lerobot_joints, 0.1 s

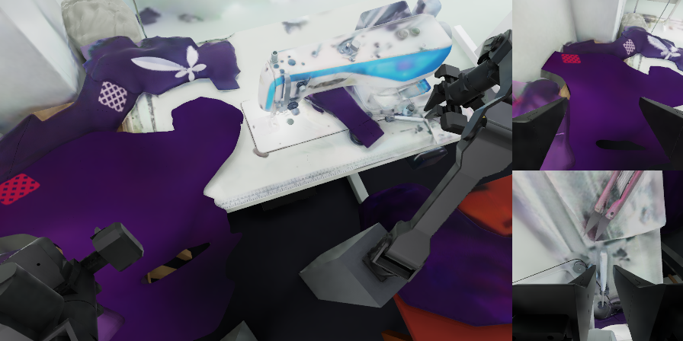R joints -68 132 113 -76 -14 66, 202 -607 45, 19 18 -97, -72 70 -1, 20. L joints 0 69 73 -43 0 0, 351 229 278, 77 -1 -63, -1 -100 0, 86. Camera 135 42 755, 29 -23 -93, -62 -79 0
{"right_j1.pos": -67.6, "right_j2.pos": 132.3, "right_j3.pos": 113.0, "right_j4.pos": -76.3, "right_j5.pos": -13.9, "right_j6.pos": 65.9, "right_grip.pos": 23, "left_j1.pos": 0.1, "left_j2.pos": 69.2, "left_j3.pos": 73.1, "left_j4.pos": -43.3, "left_j5.pos": 0.5, "left_j6.pos": 0.2, "left_grip.pos": 99}

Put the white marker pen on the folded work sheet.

{"right_j1.pos": -67.1, "right_j2.pos": 132.4, "right_j3.pos": 113.0, "right_j4.pos": -76.2, "right_j5.pos": -13.3, "right_j6.pos": 65.1, "right_grip.pos": 24, "left_j1.pos": 0.1, "left_j2.pos": 69.2, "left_j3.pos": 73.1, "left_j4.pos": -43.3, "left_j5.pos": 0.5, "left_j6.pos": 0.2, "left_grip.pos": 99}
